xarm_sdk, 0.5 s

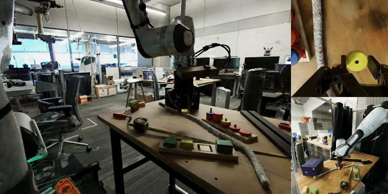R 573 58 72, 7 -4 -100, -88 46 -8, 36. Camera 62 -300 259, 63 75 -21, 76 -65 -2
arm.set_servo_cartesian([573.2, 57.8, 71.8, -175.4, 0.0, -117.5])
arm.set_gripper_position(377)

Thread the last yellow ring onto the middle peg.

arm.set_servo_cartesian([618.0, -0.8, 77.1, -175.8, 1.1, -113.9])
arm.set_gripper_position(4)
